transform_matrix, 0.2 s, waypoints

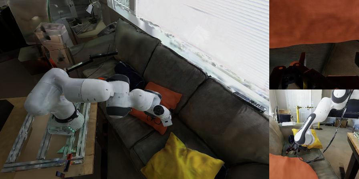R 727 63 300, 47 21 -86, 56 68 48, 88. Camera 363 -429 1353, 6 62 -78, 99 -10 0
matrix: -0.681 0.557 0.474 0.727 0.702 0.680 0.210 0.063 -0.206 0.476 -0.855 0.300; gripper: 0.088

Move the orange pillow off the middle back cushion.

matrix: -0.657 0.573 0.490 0.744 0.722 0.665 0.191 0.059 -0.217 0.480 -0.850 0.270; gripper: 0.087
